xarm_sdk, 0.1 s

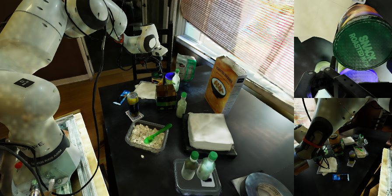R 700 322 81, 23 -15 -96, 55 83 0, 83. Camera 151 -395 629, 39 65 -65, 85 -52 -1
arm.set_servo_cartesian([700.2, 322.2, 80.8, 179.9, 15.9, 146.3])
arm.set_gripper_position(806)

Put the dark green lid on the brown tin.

arm.set_servo_cartesian([703.7, 322.2, 70.7, 180.1, 15.8, 145.8])
arm.set_gripper_position(666)
